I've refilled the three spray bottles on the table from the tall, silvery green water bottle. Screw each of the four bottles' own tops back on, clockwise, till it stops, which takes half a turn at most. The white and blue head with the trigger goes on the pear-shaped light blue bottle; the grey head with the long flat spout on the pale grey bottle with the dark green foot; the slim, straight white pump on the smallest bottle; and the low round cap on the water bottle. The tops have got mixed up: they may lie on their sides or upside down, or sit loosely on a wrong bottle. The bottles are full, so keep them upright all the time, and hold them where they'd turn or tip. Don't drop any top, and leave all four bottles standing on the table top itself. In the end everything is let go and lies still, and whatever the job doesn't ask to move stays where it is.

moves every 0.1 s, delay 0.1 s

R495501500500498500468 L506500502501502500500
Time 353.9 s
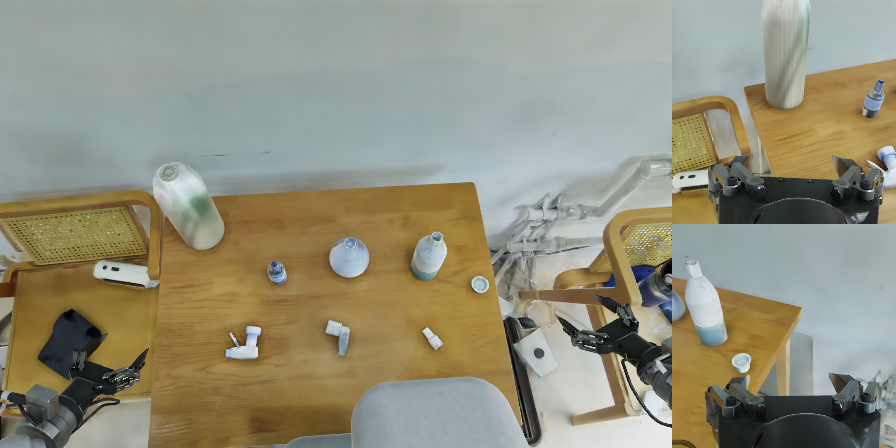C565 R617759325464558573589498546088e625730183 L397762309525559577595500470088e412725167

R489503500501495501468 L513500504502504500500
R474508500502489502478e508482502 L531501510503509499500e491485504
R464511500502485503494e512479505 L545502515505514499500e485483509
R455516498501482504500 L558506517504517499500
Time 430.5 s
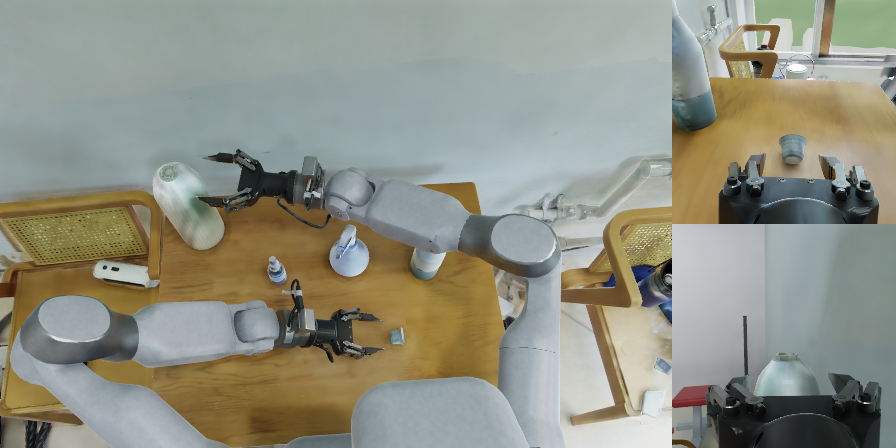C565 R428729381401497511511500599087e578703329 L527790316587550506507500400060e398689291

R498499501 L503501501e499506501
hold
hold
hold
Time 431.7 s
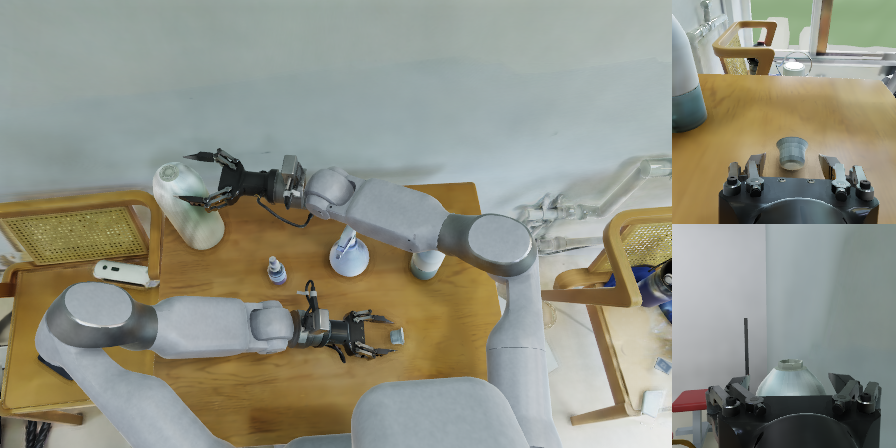C565 R418729381401497511511500599087e569705330 L534795316586550505505500400060e403693298

R481511504e482518500 L503503499
R491507504
R498502502
R501499502
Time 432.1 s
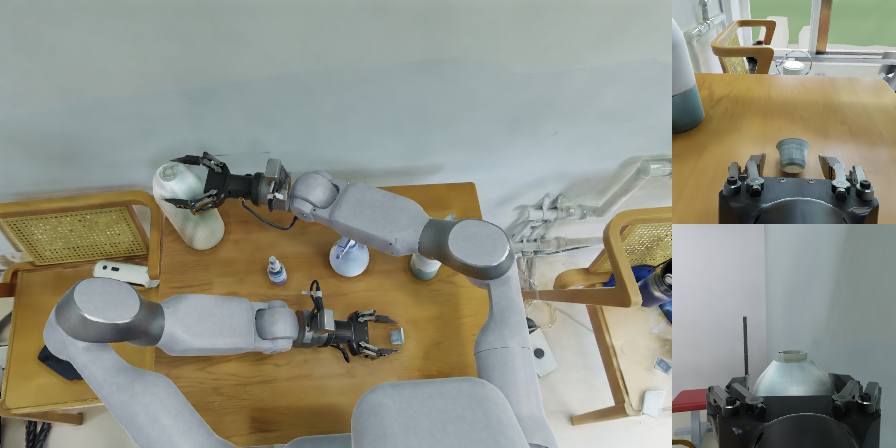C565 R411732382401497511511500599087e562710330 L535796317586550505505500400060e405694300

hold
hold
hold
R500500500500500500460 L501500500500500500460
R500500500500500500460 L501500500500500500460
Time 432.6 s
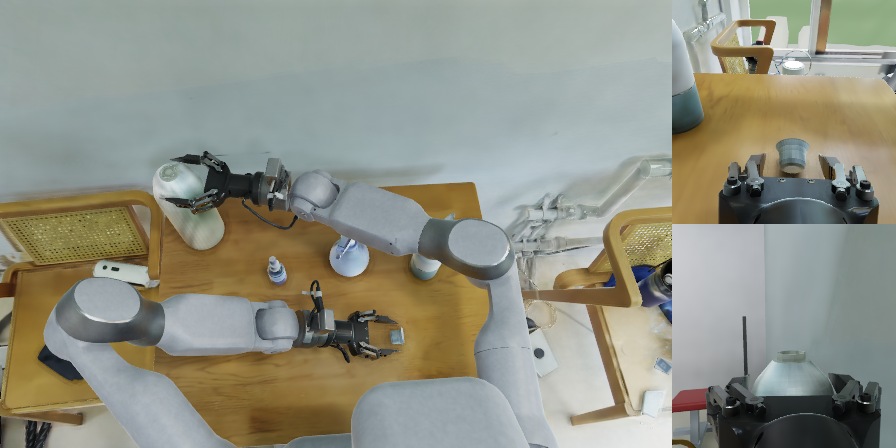C565 R411732382401497511511500599084e562710330 L535796316586550504505500400054e405694300

R500500500500500500460 L500500500500500500460
R500500500500500500460 L500500500500500500467
R500500500500500500460 L500500500500500500467
L500500500500500500467
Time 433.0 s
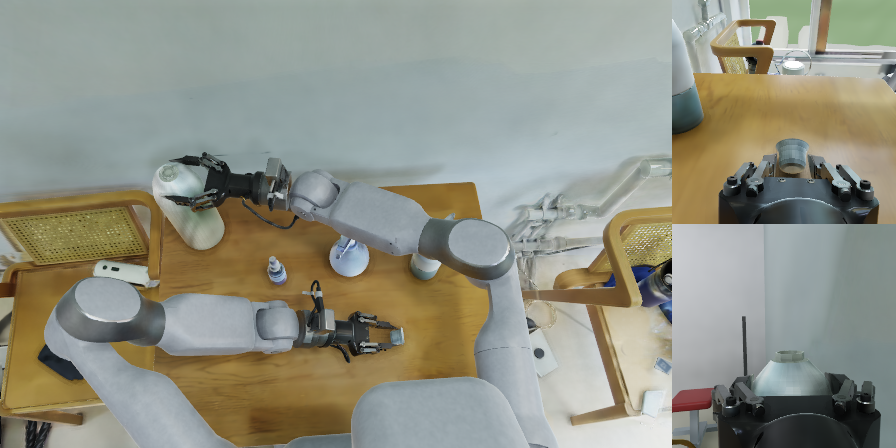C565 R411732382401497511511500599079e562710330 L535796316586550504505500400034e405694300

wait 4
L499494500
L499489501
L492478502502502502490
L486470504502503505490
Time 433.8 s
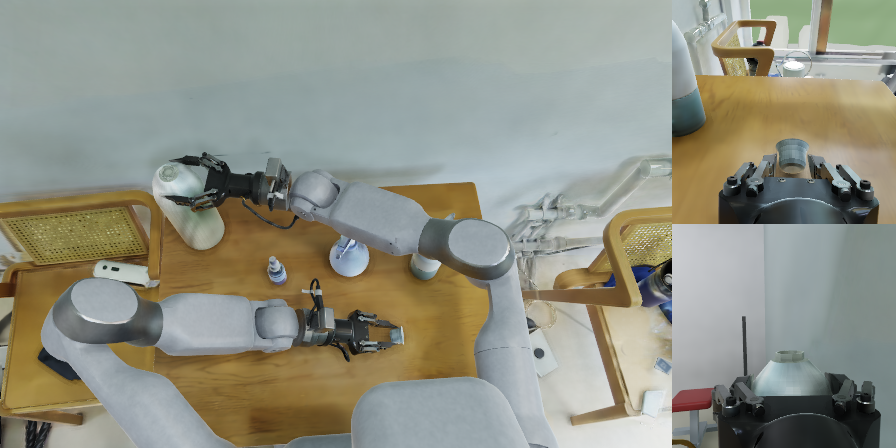C565 R411732382401497511511500599079e562710330 L534793317586551504505500400034e404691298

L473463510504505509490
L463460512506507513490
L454457518508507516490
L451456517509507517490e484465453
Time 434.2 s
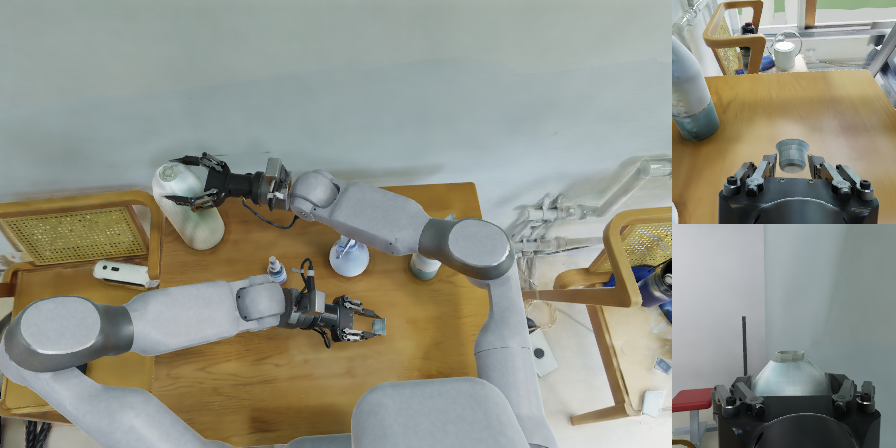C565 R411732382401497511511500599079e562710330 L522780319577564499495504400034e399676286

L449456520510507517490e486473454
L449455520510507516490
L448455522510506517490
L447456521510505518490
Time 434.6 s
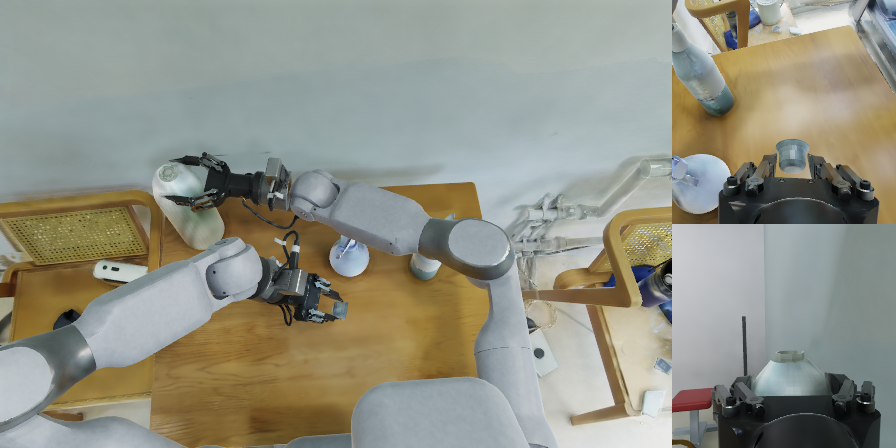C565 R411732382401497511511500599079e562710330 L500764324557582499481512403034e396664269

Re502505500 L447456523511505518490
Re502506500 L447457523511505518490e502485474
L448458525511504519490e504486479
L450457526511504518490
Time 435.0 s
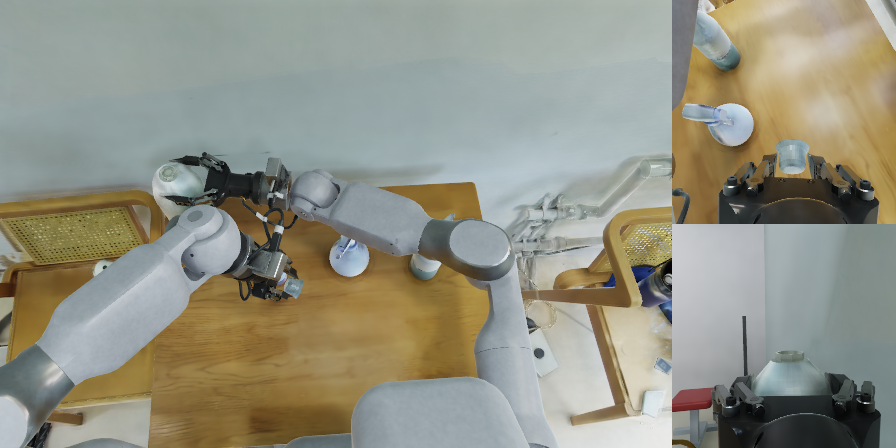C565 R411732382401497511511500599079e563711330 L476747332532594507469518407034e397655257

L451458530511504519490
L451460533511503519490
L453463537511503520490
L453465539510502521490
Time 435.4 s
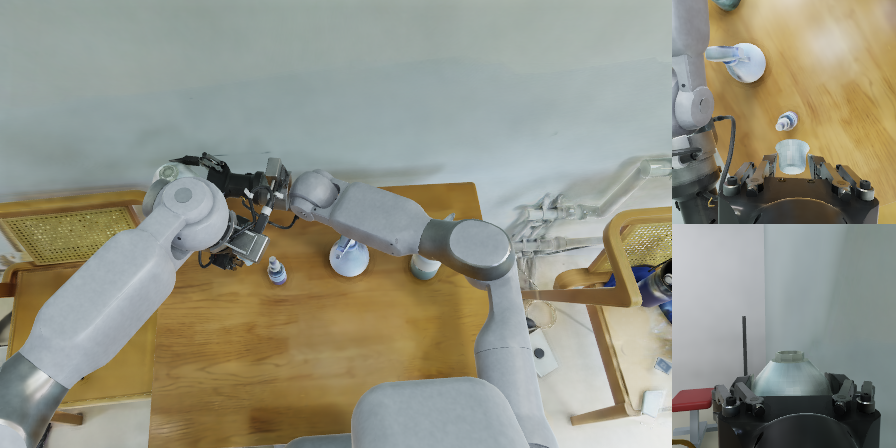C565 R411732382401497511511500599079e563712330 L455731344505598520457521412034e403647253

L455470543509502522490e534473504
L456474546509502522490e537474508
L454480548509502524490
L455486549508502524490
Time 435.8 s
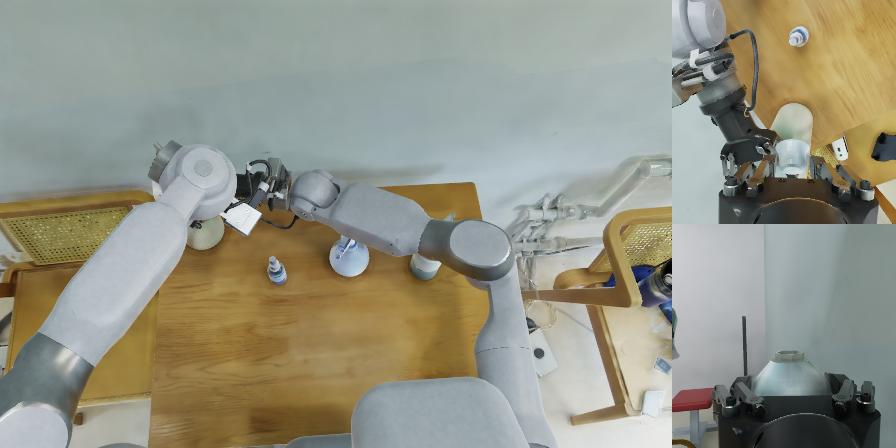C565 R411732382401497511511500599079e563712330 L436719362475591534447516417034e415638256

L460497544505502523490
L462503540504502521490
L472509528503502515490
L481512517502501510490
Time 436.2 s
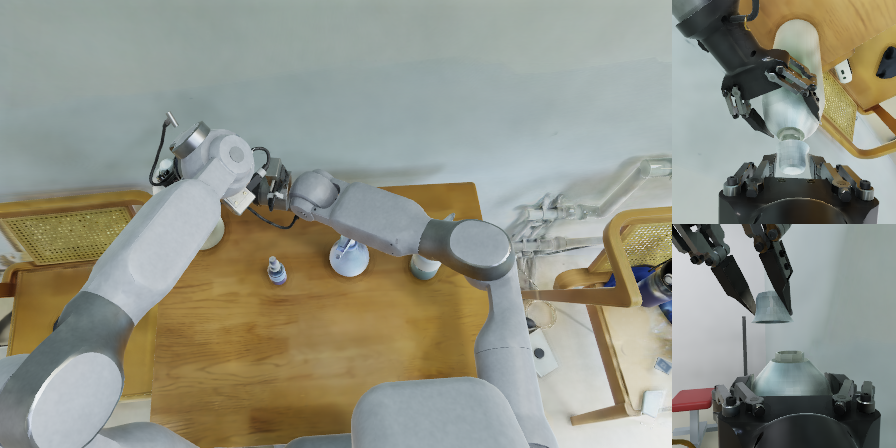C565 R411732382401497511511500599079e563712330 L419717380449575542441505420034e425635266

L491509508500500505490
L497507502
L498502500
hold
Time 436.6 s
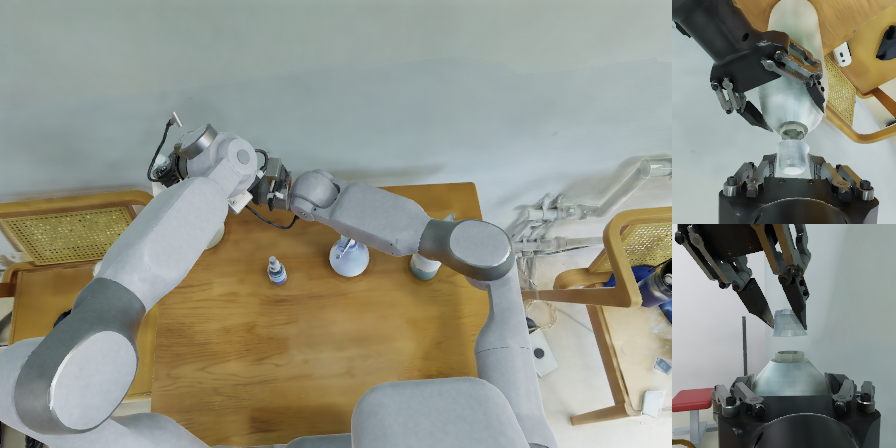C565 R411732382401497511511500599079e563712330 L415720383445572543440502420034e428636270

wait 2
L500505500500500502490
L500510500
L501513499
L500511499
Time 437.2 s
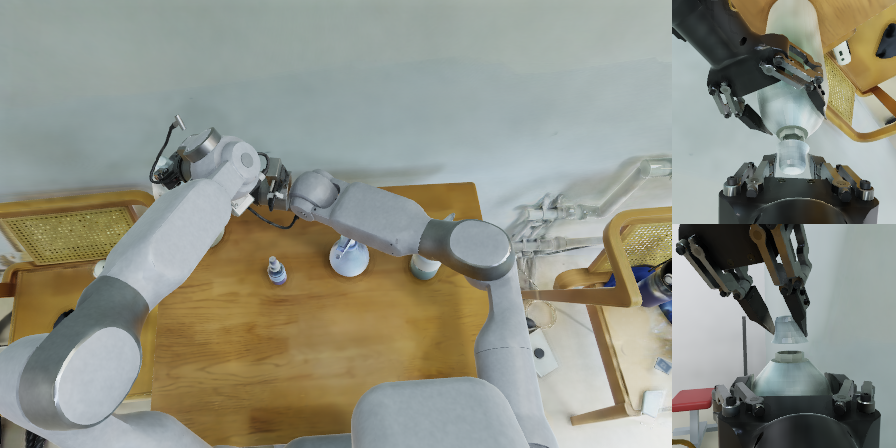C565 R411732382401497511511500599079e563712330 L415722383444571543440501420034e428636271

L500508499
L500507499
L499504499
L499503499
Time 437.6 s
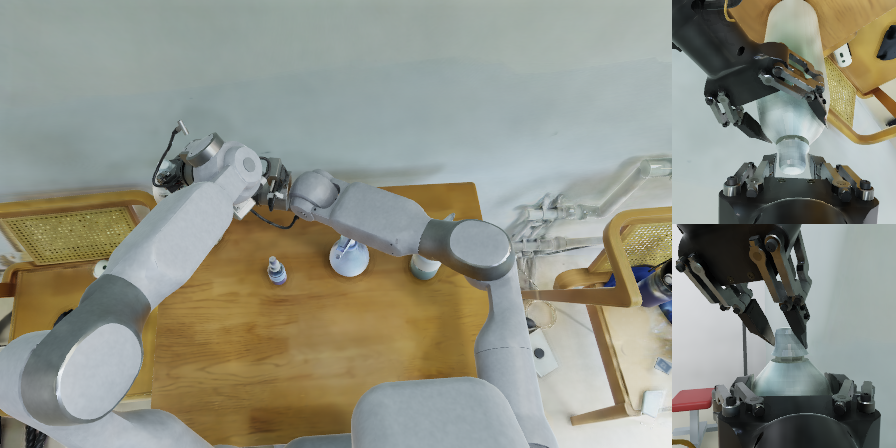C565 R411732382401497511511500599079e563712330 L415725383444571543440501420034e428637272

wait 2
L499502500
L499505501
L500506501500502501490
L500505500500504501490
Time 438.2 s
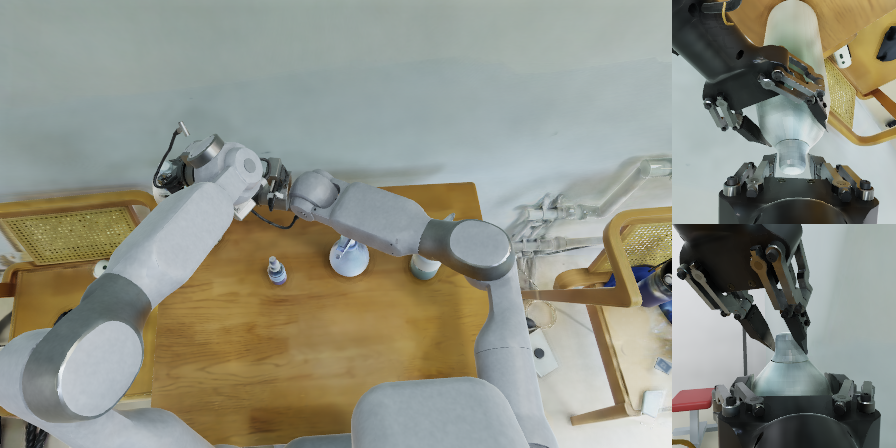C565 R411732383401497511511500599079e563712330 L415726383444571543440501420034e428637272

L499505499500508500490
L499506499499511499490
R500500498 L499506498499515499490
R499500497 L499506498499518500490
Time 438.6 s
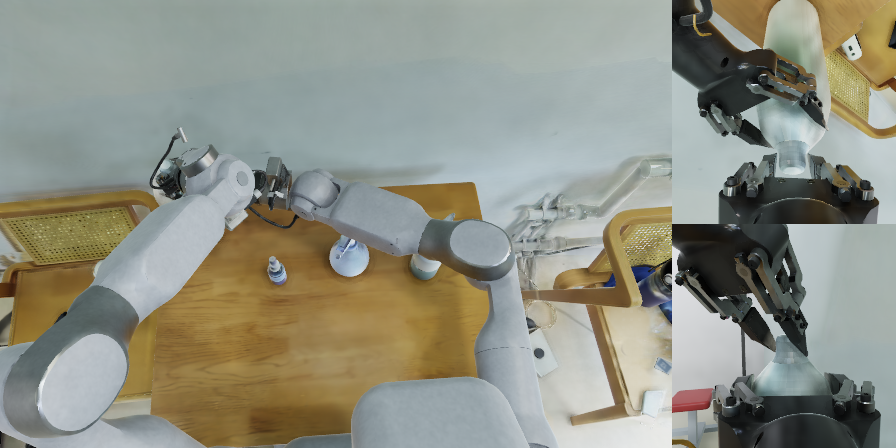C565 R411732383401497512512500599079e563712330 L416726384450570551429500429034e423637268

R499501496 L499506496499519499490
R499501496 L499506496499519499490
R498501496 L498506496499519499490
R498501496 L499506496499519499490
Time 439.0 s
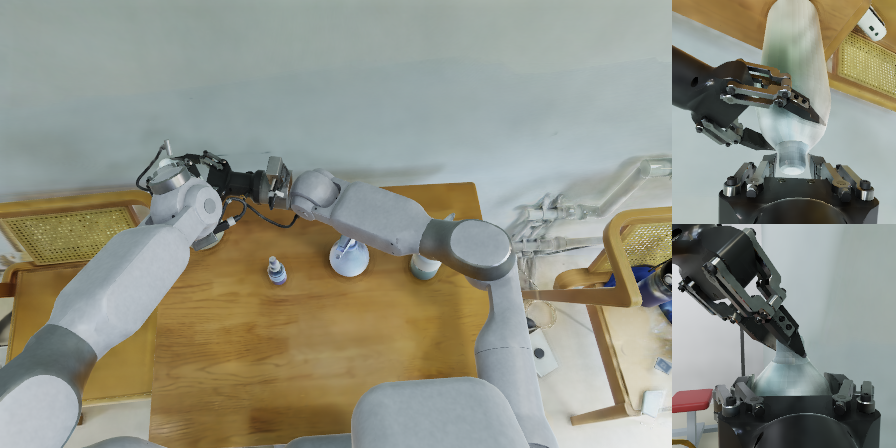C565 R412732384401497512512500599078e563712330 L416726385466569564412500453034e413641257

R499501496 L499507496499518499490e467522478
R499501496 L499507496499518499490e468524480
R499501497 L499507497498519499490
R499501497 L499507497498519499490
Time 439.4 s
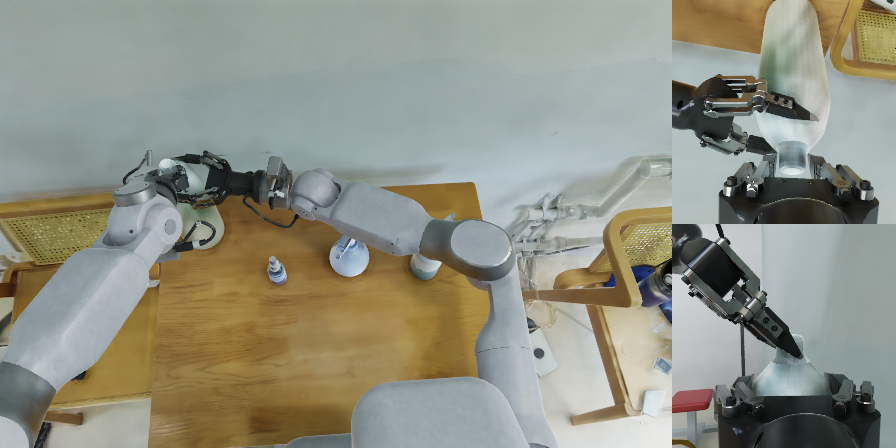C565 R412732384401497512512500599078e563712330 L417726385485569571402499480034e401648248

R498501497 L498507497499518499490
R498501497 L499507496499518499490
R498501497 L499506496498517499490
R498501497 L499507497498516499490e497504498
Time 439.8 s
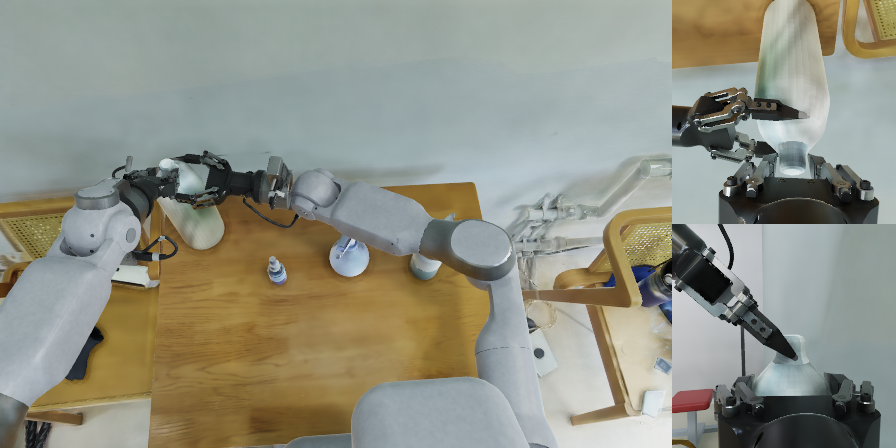C565 R412732383401497512512500599078e563712330 L417727385505569572400498509034e393656243

R499501498 L499507498498516499490e502497501
R498501497 L498507497498515499490
R498501498 L499507497498515499490
R499501498 L499507498499515499490e504497510
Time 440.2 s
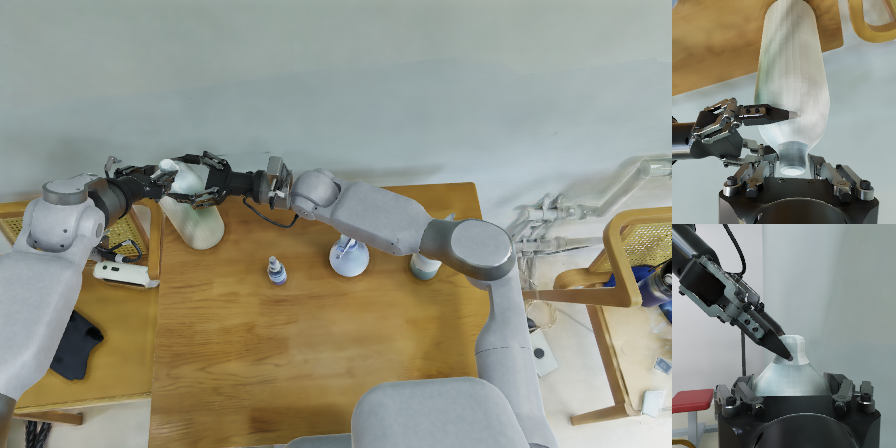C565 R412731383401497512512500599077e563712330 L417727384523569568405499533034e392657243

R499501498 L499508498499516500490e506494515
R499502498 L500500500500500500490
R499503498 L500500500500500500490
R499503497 L502501497500505501490
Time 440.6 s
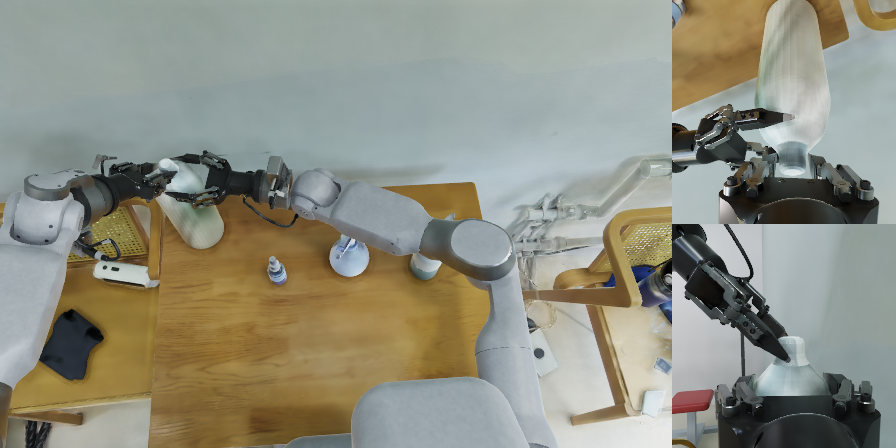C565 R412731383401496512512500599076e563712330 L417727384531569566410499544035e393657245

R499503498
R499503499
R499503499
R499503499 L501503500500498500490
R499503499 L501506500500495500490
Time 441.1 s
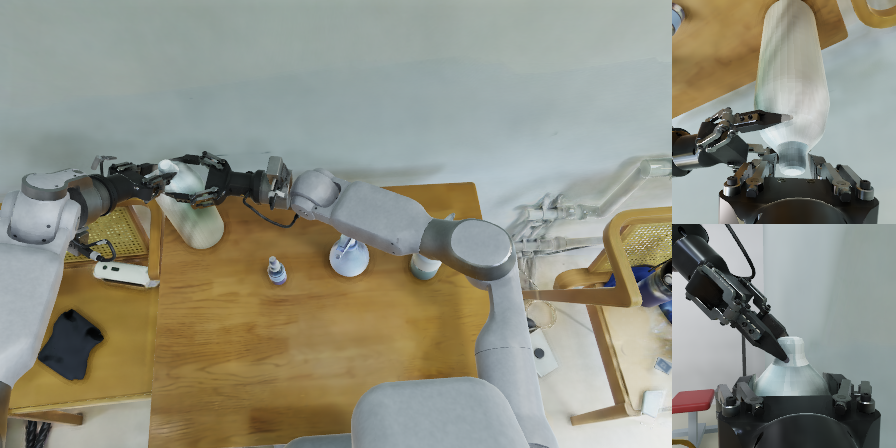C565 R412731383401496512512500599075e563712330 L417727384532569565411498546035e393657245

R499503498 L501506499500496500490
R499503497 L501506498499501500490
R498503497 L501506497499504500490e504495504
R499503498 L501507498499507500490e504496508
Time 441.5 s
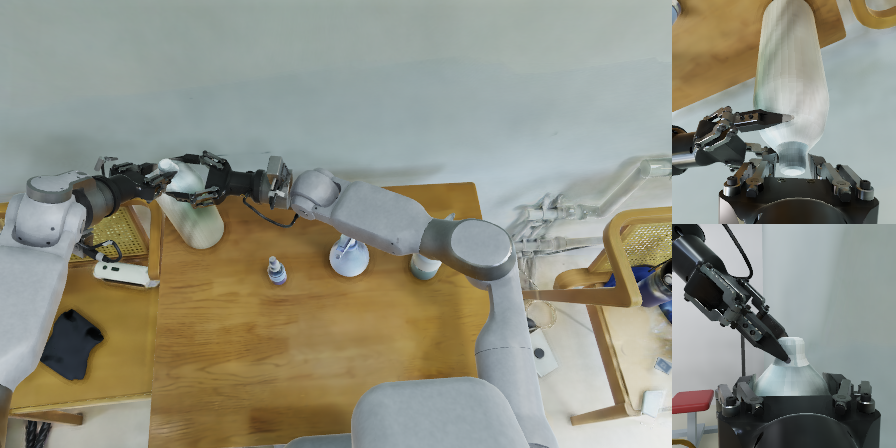C565 R412731383401496512512500599075e563712330 L417727385530568566410498544035e393657245

R499503498 L501507498499509500490
R499503498 L500500500500500500490
R499503498 L500500500500500500490
R499503498 L501500498
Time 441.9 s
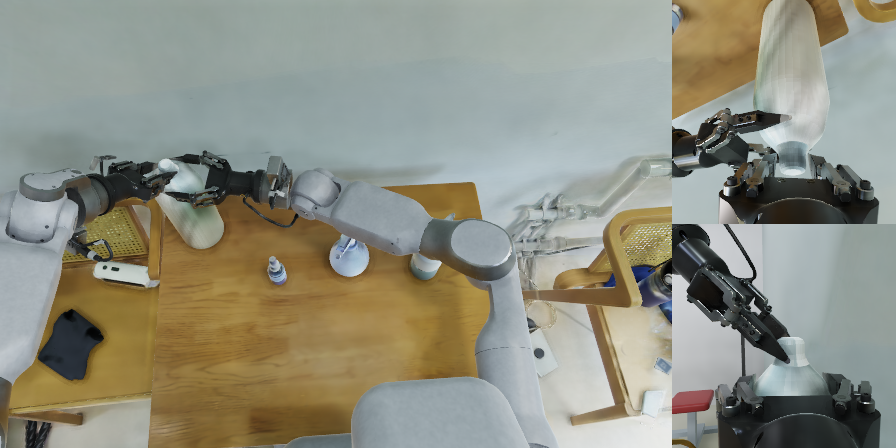C565 R412731383401496512512500599075e563712330 L417727385534568565413498549035e394656246

R499503498
R499503498
R499503499
R499503499499500499514 L501500500500500500527
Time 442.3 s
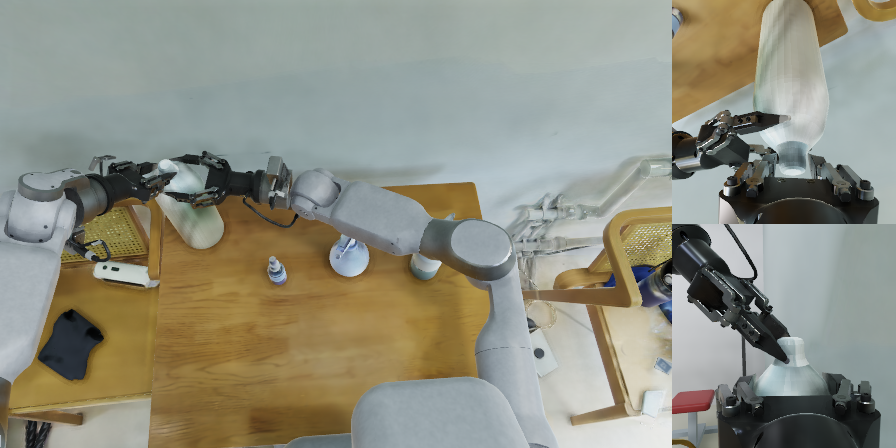C565 R412731383401496512512500599074e563712330 L417727384535568564413497550035e394656246

R499503499499500499514 L501500500500500500527
R499503499500500500512 L500500500500500500523
R501502502 L500500500500500500507
R501501503
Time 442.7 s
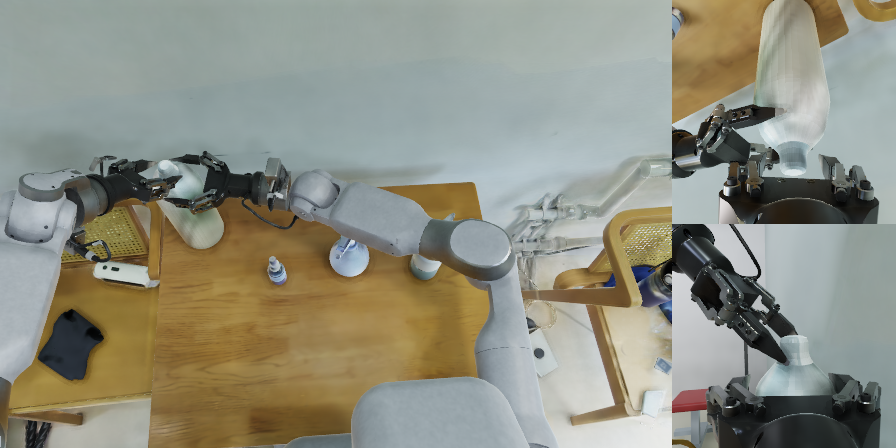C565 R411731382401496511511500599087e563712330 L418727384535568564414497550060e394656246

R501501503
R501501503
R501500502
hold
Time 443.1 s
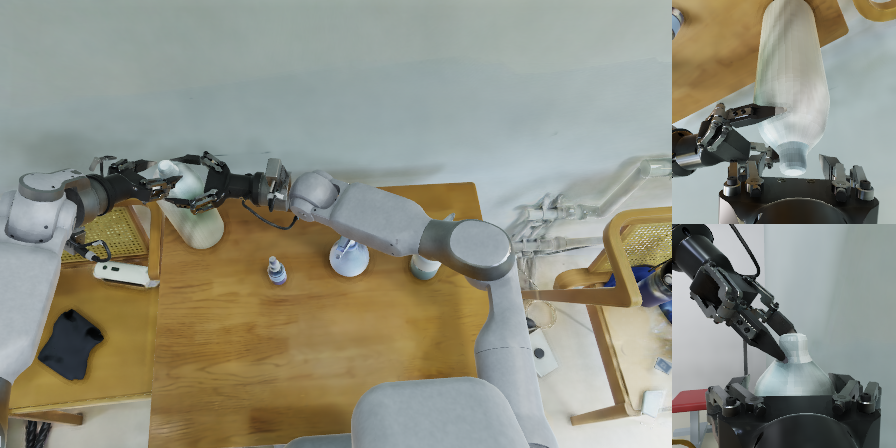C565 R411732382401497511511500599087e563712330 L418727384535568564414497550060e394656246

hold
R507499500 L499498499
R513499499 L498496497
R524499497 L496493494
R530498495 L495492493
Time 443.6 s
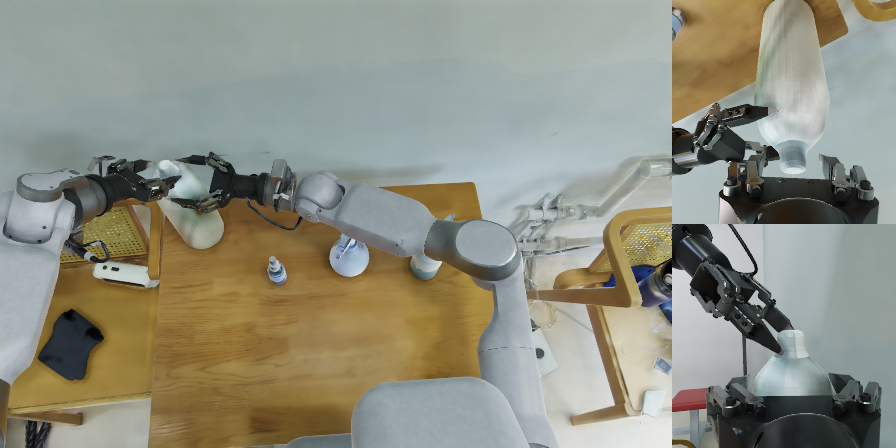C565 R415733382401497512512501599087e567712330 L417726383535568564414497550060e394656245

R536496495 L494488491
R537494493 L493485488
R540487492 L491473484
R540481491 L489464481
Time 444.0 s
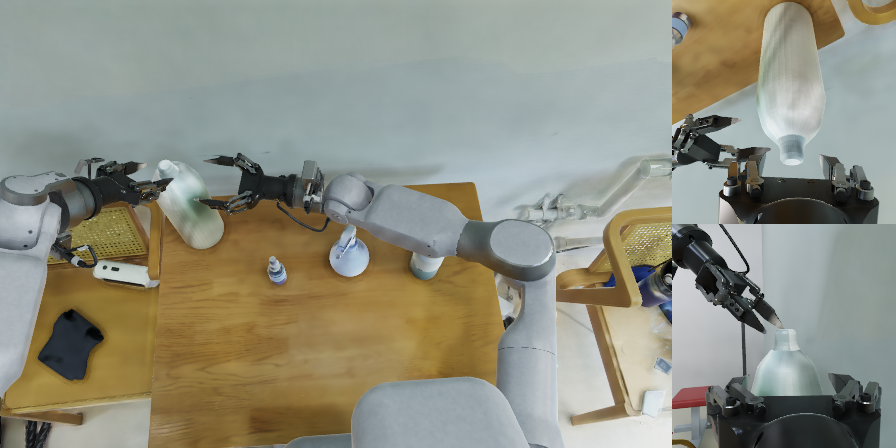C565 R430732381401497512512501599087e581709329 L415721379535568564414498550060e394655241

R536478492 L487457482e513483479
R531478492 L486455482e517479481
R520483493 L488467487
R512488495 L491480493
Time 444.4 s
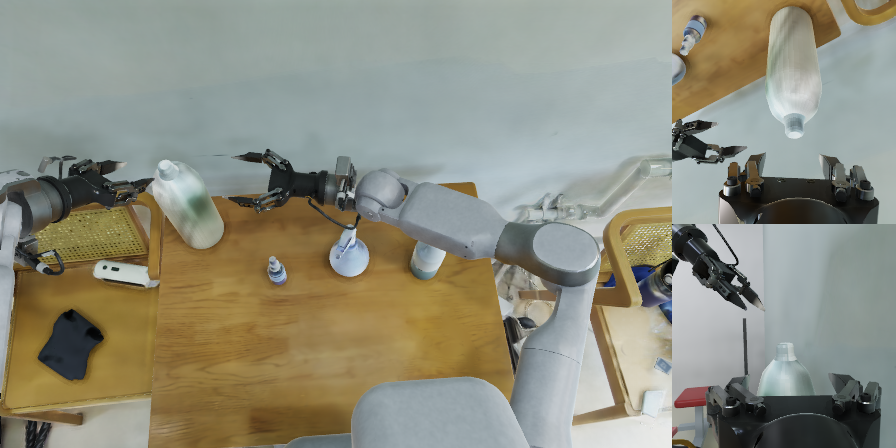C565 R445725380401497512512500599087e594705325 L411705371536568564414498551060e398650233

R504493496 L495492496
R502495499 L497496499e506493500
R500496499 L499498500e506494501
R500496499 L499499500
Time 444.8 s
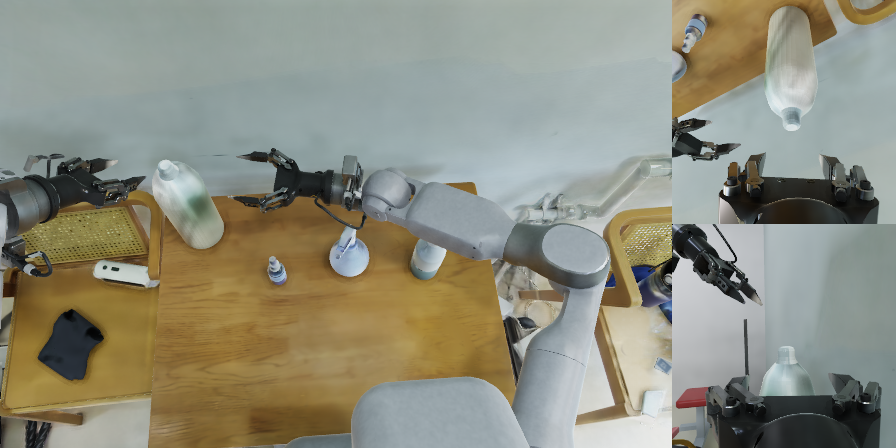C565 R446724379401497512512500599087e597704324 L410702370536568564414498550060e399649232

R500496499
R500496499
R501496500
R501497500
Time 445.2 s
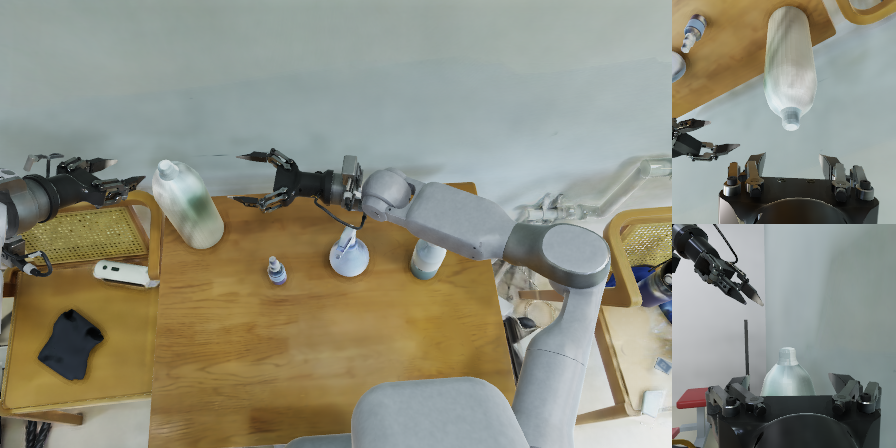C565 R446723379401497512512500599087e597704324 L410702370535568564414497550060e400648232

hold
hold
hold
hold
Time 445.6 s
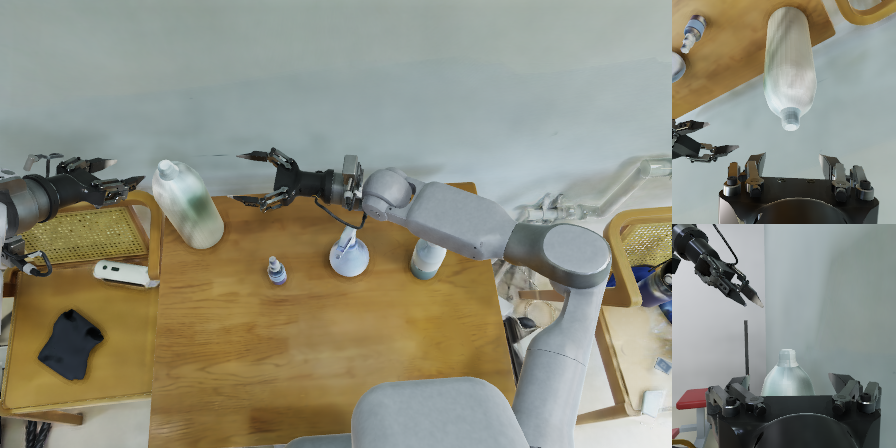C565 R447723379401496512512500599087e597703324 L410702370535568564414497550060e400648232

hold
hold
hold
hold
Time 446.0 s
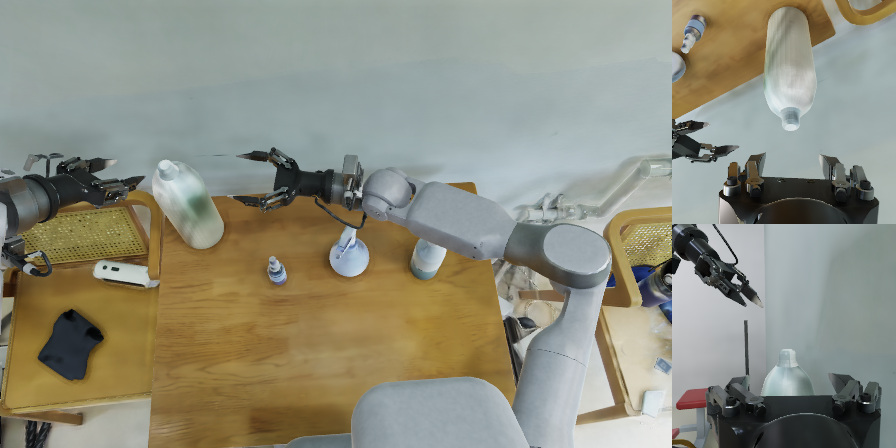C565 R447723379401496512512500599088e597703324 L410702370535568564414497550060e400648232

hold
hold
hold
hold
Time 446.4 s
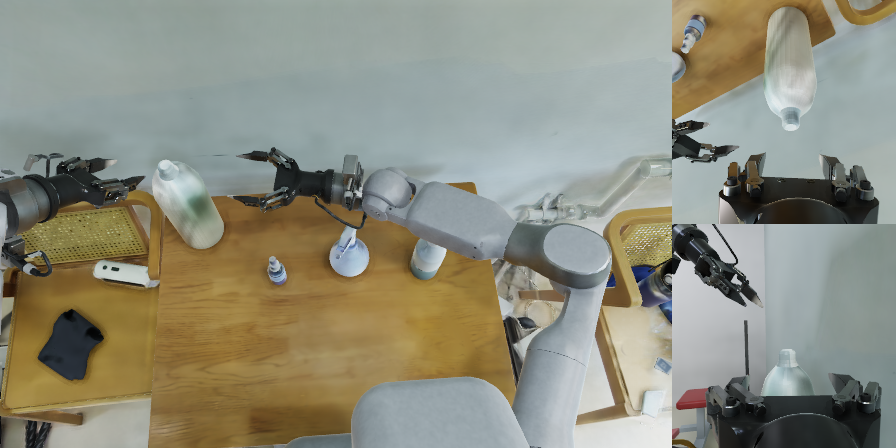C565 R447723379401496512512500599088e597703324 L410702370535568564414497550060e400648232

hold
hold
hold
hold
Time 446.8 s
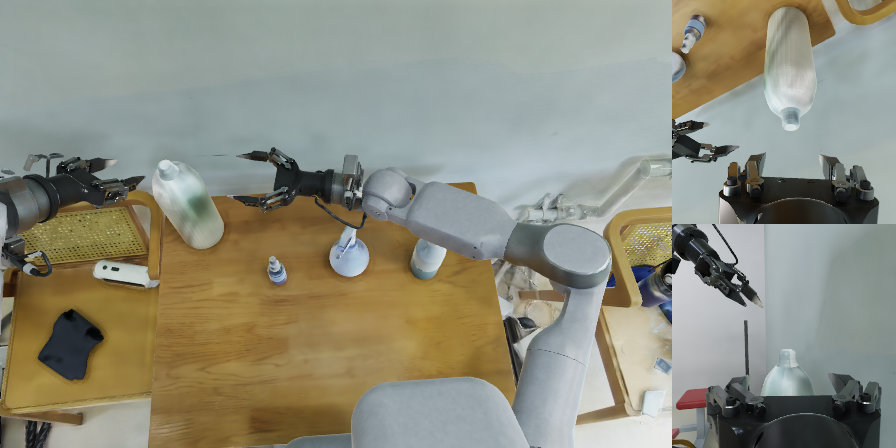C565 R447723379401496512512500599088e597703324 L410702370535568564414497550060e400648232

done
